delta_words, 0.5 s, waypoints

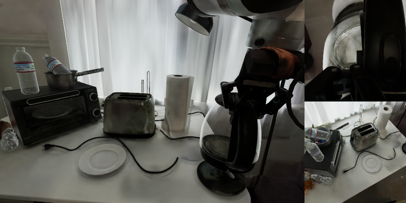R 222 162 340, -1 98 18, -97 -5 23, 39. Camera 403, 1 33 95, 100 -2 0

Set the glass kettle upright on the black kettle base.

R left 1 down 23 near 1 tipaway 1 close 39
